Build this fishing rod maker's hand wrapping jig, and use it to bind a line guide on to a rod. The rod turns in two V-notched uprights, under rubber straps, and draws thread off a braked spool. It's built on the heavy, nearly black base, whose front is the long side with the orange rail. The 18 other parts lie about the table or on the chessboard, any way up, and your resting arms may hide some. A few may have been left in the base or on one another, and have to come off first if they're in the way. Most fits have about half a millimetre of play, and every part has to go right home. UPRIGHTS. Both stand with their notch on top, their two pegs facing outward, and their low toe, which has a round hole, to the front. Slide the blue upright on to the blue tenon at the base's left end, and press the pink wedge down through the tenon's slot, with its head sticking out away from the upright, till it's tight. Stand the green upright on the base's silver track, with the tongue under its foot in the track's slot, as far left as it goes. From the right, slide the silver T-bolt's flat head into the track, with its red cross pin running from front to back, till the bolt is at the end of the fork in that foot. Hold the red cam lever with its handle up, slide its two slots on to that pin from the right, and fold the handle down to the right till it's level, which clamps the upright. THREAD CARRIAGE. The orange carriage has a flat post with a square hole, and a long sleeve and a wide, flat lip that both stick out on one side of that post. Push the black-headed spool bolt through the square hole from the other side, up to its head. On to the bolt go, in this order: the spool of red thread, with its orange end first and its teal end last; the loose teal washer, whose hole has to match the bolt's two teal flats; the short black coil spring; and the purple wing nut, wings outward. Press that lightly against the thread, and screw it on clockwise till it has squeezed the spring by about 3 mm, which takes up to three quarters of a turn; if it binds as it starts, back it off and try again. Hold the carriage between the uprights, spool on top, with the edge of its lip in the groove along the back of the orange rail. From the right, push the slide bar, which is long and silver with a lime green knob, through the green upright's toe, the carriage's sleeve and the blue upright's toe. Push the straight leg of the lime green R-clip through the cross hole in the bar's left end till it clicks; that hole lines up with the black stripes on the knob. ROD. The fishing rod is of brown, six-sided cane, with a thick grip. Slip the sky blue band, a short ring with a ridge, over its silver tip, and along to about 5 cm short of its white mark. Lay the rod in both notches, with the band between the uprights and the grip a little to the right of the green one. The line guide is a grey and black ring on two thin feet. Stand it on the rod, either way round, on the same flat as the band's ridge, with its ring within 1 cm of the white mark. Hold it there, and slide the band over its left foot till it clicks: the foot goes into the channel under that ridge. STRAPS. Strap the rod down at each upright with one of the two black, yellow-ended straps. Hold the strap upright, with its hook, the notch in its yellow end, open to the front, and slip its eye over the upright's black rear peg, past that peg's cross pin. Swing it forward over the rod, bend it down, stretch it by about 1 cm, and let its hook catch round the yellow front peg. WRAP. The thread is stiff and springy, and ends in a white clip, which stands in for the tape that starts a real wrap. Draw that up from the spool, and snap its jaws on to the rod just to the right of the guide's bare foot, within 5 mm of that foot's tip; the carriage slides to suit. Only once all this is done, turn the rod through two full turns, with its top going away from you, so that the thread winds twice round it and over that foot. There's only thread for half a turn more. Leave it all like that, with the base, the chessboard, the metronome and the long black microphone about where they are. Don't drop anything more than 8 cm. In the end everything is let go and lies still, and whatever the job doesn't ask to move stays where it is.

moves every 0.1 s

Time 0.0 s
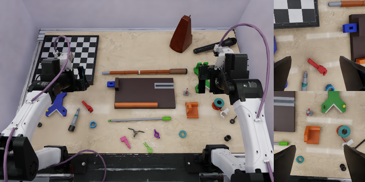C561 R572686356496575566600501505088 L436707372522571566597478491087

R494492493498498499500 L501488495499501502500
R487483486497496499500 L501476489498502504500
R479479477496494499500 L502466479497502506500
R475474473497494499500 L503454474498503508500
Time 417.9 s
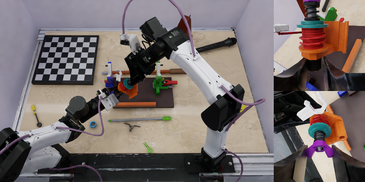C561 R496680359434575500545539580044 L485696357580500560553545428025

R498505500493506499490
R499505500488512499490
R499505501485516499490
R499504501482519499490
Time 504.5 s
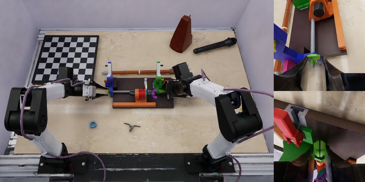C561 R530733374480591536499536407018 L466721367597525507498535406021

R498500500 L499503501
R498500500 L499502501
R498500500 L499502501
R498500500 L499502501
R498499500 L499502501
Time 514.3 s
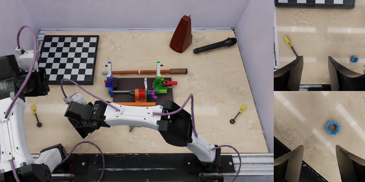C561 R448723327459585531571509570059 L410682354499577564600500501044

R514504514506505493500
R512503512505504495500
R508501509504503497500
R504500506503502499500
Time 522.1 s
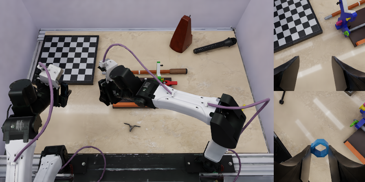C561 R466694350426555540563534570030 L433677351530541586591513462057

R510471506502489518490 L524497506516513501500
R509469505502489518490 L525495506517513501500
R508473503502489517490 L524496505516512501500
R509470503502488518490 L525496505516513502500
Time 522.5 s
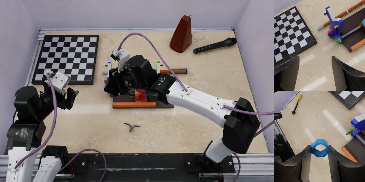C561 R471682355417541538554542573030 L440676350541530586585520452057

R509469504502488519490 L525495505517512502500
R508474502501488517490 L523496505516511501500
R508474501501489516490 L526495504518513501500
R507474499501489516490 L527493505520513501500
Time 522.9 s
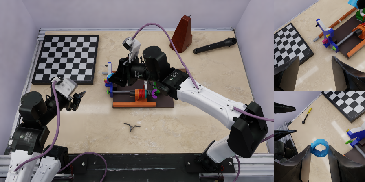C561 R476671359410526536544547576030 L448675350553518583578528444057

R503485496500490512490 L532492503522516501500
R499495494500491508490 L535490502523517501500
R495503492499492504490 L535488502525517501500
R494509491499493502490 L534488503525517501500
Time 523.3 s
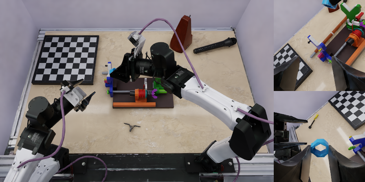C561 R477666360407518533538550578030 L458674349567504574567541437057

R495511493498494501490 L524490503520512500500
R495512494498495501490 L521492504518511500500
R496511495498496500490 L520493504516510500500
R497508498499497500490 L521496503515511500500
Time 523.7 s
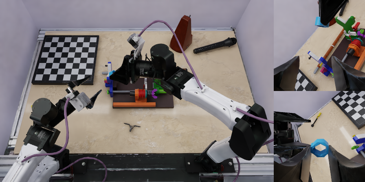C561 R477667358406517529534551579030 L464671350575493565559551437057

R497506500 L517499502512508500500
R498506501 L513500502511507500500
R499507502 L511499501510506500500
R499507502 L511500502509506500500
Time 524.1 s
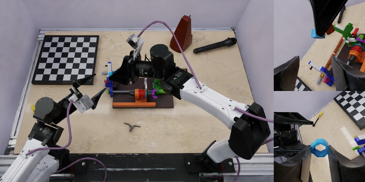C561 R476668358405517528532551580030 L468670350580488559554558439057

R500504502 L511504503508506500500
R500502501 L511506502507506501500
L511505502507506501500
L507504500506504500500
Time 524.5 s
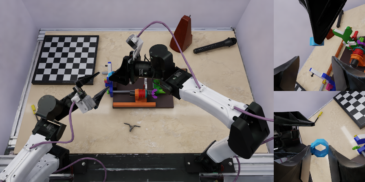C561 R476668358405517528533551579030 L471669352584485553549562439057

L504505499504503500500
L502506499
L501508499
L500510501
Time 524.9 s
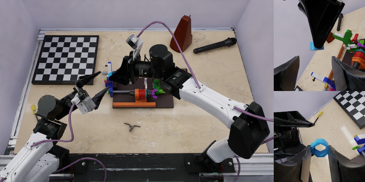C561 R476668358405517528533551579030 L472668351585483550548564440057

L499511502
L499510502
L499507502
L499503501
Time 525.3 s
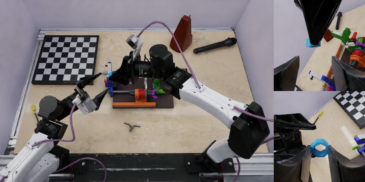C561 R476668358405517528533551579030 L472671351585484550548564440057

hold
hold
L505499504
L510498508500499501500
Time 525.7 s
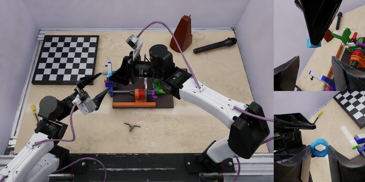C561 R476669358406518528533551579030 L472671351585484550547564439057

L510498509
L510492510
L507484510503497500500
L506479510504497499500
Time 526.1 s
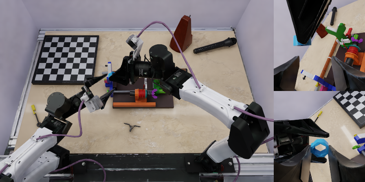C561 R476669358406518528533551579030 L476677354586490550545562435057

L505475508505497499500
L505477508505498499500
L506480507504498499500
L508481508504498498500
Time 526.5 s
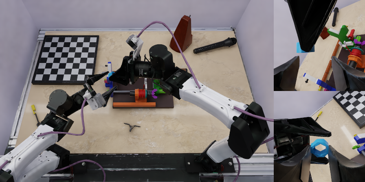C561 R476669358406518528533551579030 L478675355586490550544563436057

L506481506504498498500
L503479505505498497500
L500476504505498497500
L500476503505499497500
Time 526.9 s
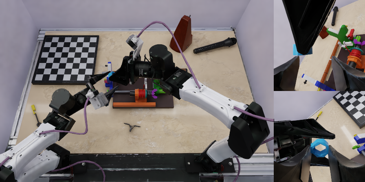C561 R476669358406518528533551579030 L479676356586491551545563436057

L500478503505499497500
L500479503505499498500
L500482502504499498500
L500489502
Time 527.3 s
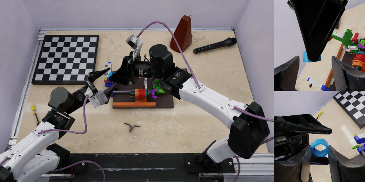C561 R476669358406518528533551579030 L479671357585487551546564439057

L500497501
hold
L500501499499500500460
L501501499499500500460
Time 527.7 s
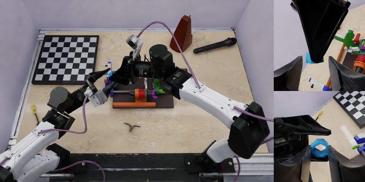C561 R476669358406518528533551579030 L479670357585486551547565440046

L501501499499500500469
L500501500500500500489
L500501500500500500489
L500501500500500500489
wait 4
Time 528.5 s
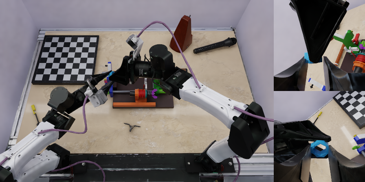C561 R476669358406517528533551579030 L479670357585487551547564439027

R501500500500500500514
R501500500500500500514
R500500500500500500512
hold
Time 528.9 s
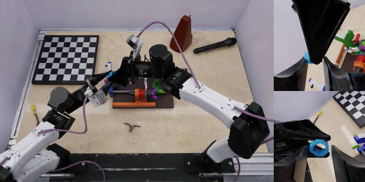C561 R476669358406518528533551579043 L479670357585486551547564440027

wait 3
R504494501
R508490502
R513483504
R518476505
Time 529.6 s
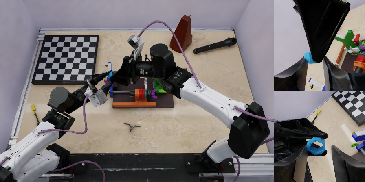C561 R478669359406520528534553578043 L479670357585486551547564440027

R520468504
R521466505504499502500
R515473502504499501500
R508482498503498501500
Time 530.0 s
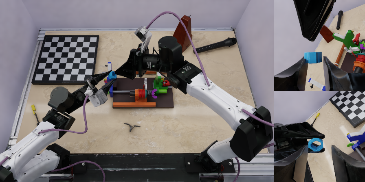C561 R483663362407519530535552577043 L479670357585487551547564440027

R503489495502497500500
R501491496502497500500
R501489497503497501500
R501488498504498501500
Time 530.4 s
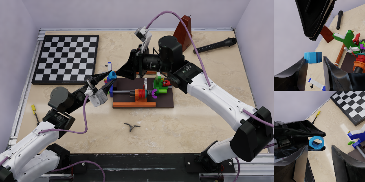C561 R483663361406520529535553578043 L479670357585487551547564440027

R501488498503498502500
R501492499
R501495499
R501497500
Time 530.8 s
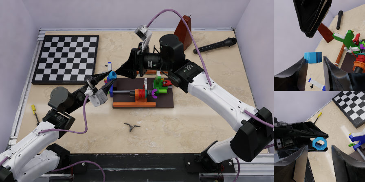C561 R483661360406518528533552579043 L479670357585487551547564440027

hold
hold
hold
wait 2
R507503506494506499513 L492506507495501505490
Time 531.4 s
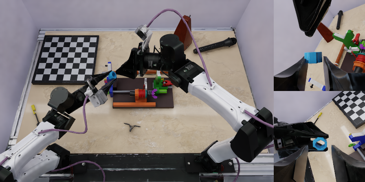C561 R483660360406518528533551579045 L479670357585487551547564439027

R514507511488511499513 L484512514491503509490
R521512516482516499510 L476519521486505514490
R524516518479519499500 L474519524483508516490
R524522519476520498500 L477522522480511517490
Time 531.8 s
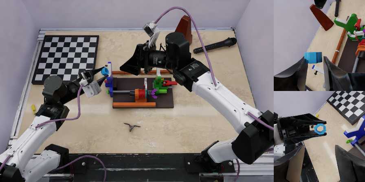C561 R489660364409521536541560569056 L470674365585502553540563433027

R524528518474520497500 L478528517477513518490
R524534519473520497500 L478532515476514518490
R525535519473520497500 L476533512475514517490
R525536519473521497500 L475534511475514517490
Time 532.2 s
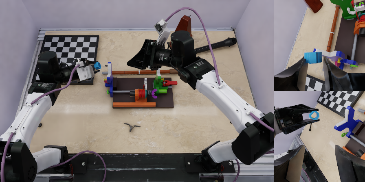C561 R496664370417530547552571547056 L461681375586527544524554420027

R525538518472521497500 L474535508474513516490
R525539518472521497500 L474533505475513516490
R526540519472521497500 L473532502474512515490
R526541520472521497500 L474528499475511514490
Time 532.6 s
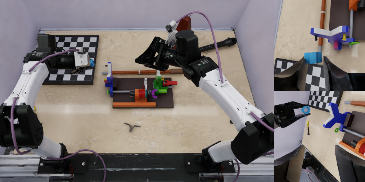C561 R504670374426541554559578521056 L453689384582549529509540409027

R525541521472520497500 L474525498476510514490
R525541521472520497500 L482517490482507509490
R526539521473520497500 L489510484486505505490
R527540520473521497500 L495503481490503502490
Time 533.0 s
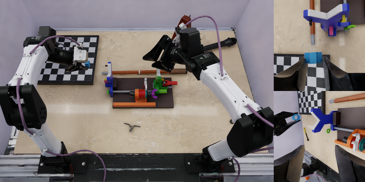C561 R512678380437554555561579493056 L447695386578560517499528404027

R528541519473521497500 L498497486493501500490
R528542518473521497500 L498496491495500499490
R528542517472520497500 L499496493496500498490
R529542517472520497500 L499496495496500498490
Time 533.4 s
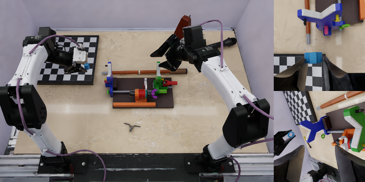C561 R519684386446564554558575469056 L447695384578561514498526403027

R529543516472520497500 L499497496497500498490
R530544515472520497500 L501499497
R530545513472520497500 L502502497
R530545512472521497500 L502501499
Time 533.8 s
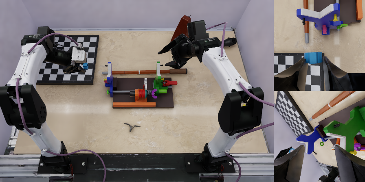C561 R529692393457577547550564442056 L446694383578562513498523403027

R530545511471521497500 L502500500
R529545509471521497500 L502499501
R528545509471520497500 L502499501
R527547506471520497500 L502499501
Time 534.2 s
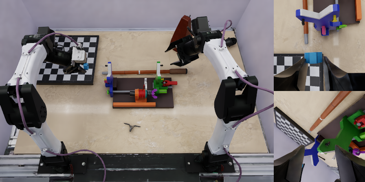C561 R537700400465585538538550422056 L447694383578561513498523403027

R526547504470520497500
R525548501469521497500
R523547499469520497500
R517539494475516497500
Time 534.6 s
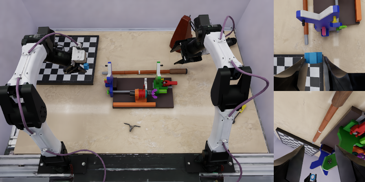C561 R543708405470592526523533409056 L447694383579560513498523403027

R514537490476515497500
R511535488477514497500
R511534491478513497500
R510532491480511497500
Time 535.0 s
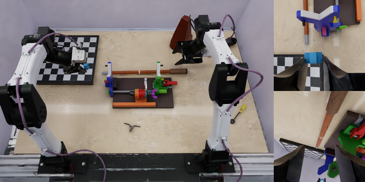C561 R546713407472594518513522403056 L447694383579560513498523403027

R509533488481510497500
R507530486482509497500
R506528487483508497500
R506529487483508497500
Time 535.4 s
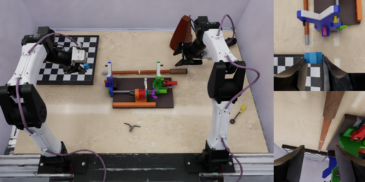C561 R546716407473596512507515401056 L447694383579560513498523403027

R506530487483508497500
R506530486482508496500
R506527486484507496500
R506524486486505497500
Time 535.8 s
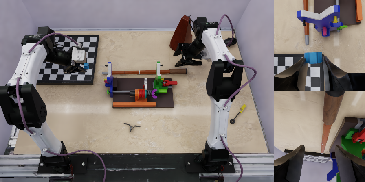C561 R547719408474596508503510400056 L447694383579560513498523403027

R505522484487504497500
R505520485488503497500
R504520485489503497500
R504520486489503497500
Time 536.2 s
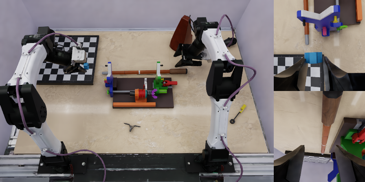C561 R547720407475596507501507400056 L447694383579560513498523403027

R504519487490502497500
R503515489492501498500
R501508492495501499500
R500502495
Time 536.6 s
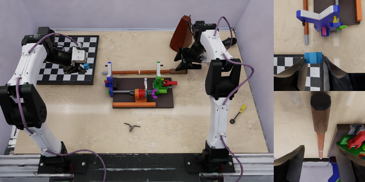C561 R548724405477597500500500400056 L447694383579560513498523403027

R500499498
R500499498
hold
hold
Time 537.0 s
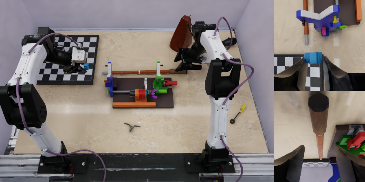C561 R548725404477597498499498400056 L447694383579560513498523403027

R499497500
R499496501
R499496502
R499496502
R500496502
R500497501
R500499500500500500500
R500500500
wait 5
R498509501
R496518501501499500500
R496518501
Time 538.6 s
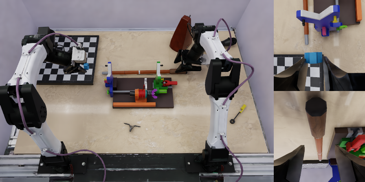C561 R548728403477597497499497400056 L447694383579560513498523403027

R495520502
R495517505
R495518504503500499500
R495517504
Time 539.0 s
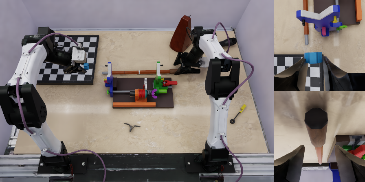C561 R548732404477597498499498400056 L447694383579560513498523403027

R496513503
R495509505
R495510504
R494513502
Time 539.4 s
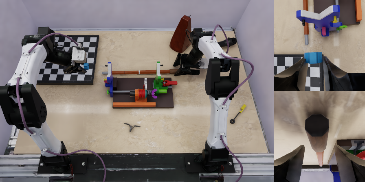C561 R548735404477597499498499400056 L447694383579560513498523403027

R494515500
R494513500
R495511501
R496509500
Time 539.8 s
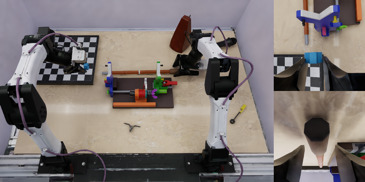C561 R548736404477597500498500400056 L447694383579560513498523403027

R496508500
R496508499
R496508499
R497508499
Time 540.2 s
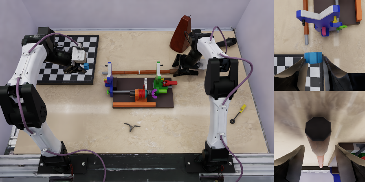C561 R547736404477597501499500400056 L447694383579560513498523403027

R498508498
R500507498
R501507498
R501506499
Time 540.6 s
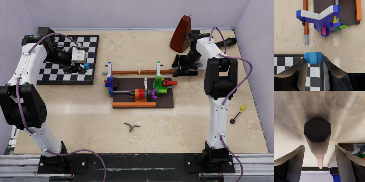C561 R547737404478597500499500400056 L447694383579560513498523403027

R500504499
R500502500
hold
hold
hold
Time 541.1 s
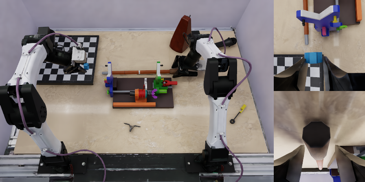C561 R547738404478597499499499400056 L447694383579560513498523403027

R500499501500500500460
R500499501500500500460
R500499501500500500471
R500499501501500501489
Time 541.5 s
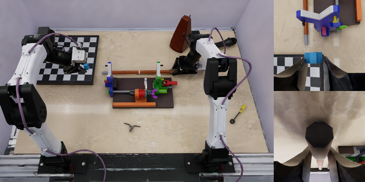C561 R547738404478597499499499400028 L447694383579560513498523403027

R500499502501500501489
R500499502501500500489
R500491501
R500483500
R500476501
R500469502
R499472502
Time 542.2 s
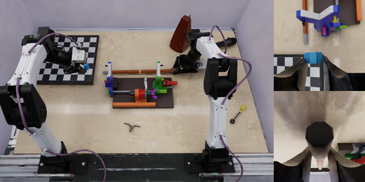C561 R547736404480598499499499400028 L447694383579560513498523403027

R498477501
R497481500
R497482501501500503490
R496482502502500503490
